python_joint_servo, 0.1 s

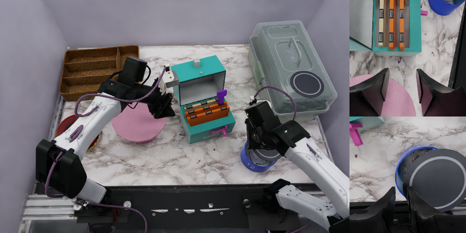R joints 29 55 49 -57 16 23, 190 -234 139, 50 -3 -87, 3 -100 5, 17. L joints -26 86 75 -37 44 25, 289 53 217, 14 -83 -54, -95 -27 17, 41. Camera -156 38 956, 48 0 -88, -1 -100 -1
right.servo_j([0.503, 0.966, 0.860, -0.999, 0.277, 0.396])
right.gripper.move(0.017)
left.servo_j([-0.452, 1.505, 1.314, -0.641, 0.767, 0.443])
left.gripper.move(0.041)

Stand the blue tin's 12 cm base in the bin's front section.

right.servo_j([0.505, 1.002, 1.030, -1.150, 0.270, 0.400])
right.gripper.move(0.018)
left.servo_j([-0.551, 1.506, 1.242, -0.475, 0.779, 0.583])
left.gripper.move(0.042)
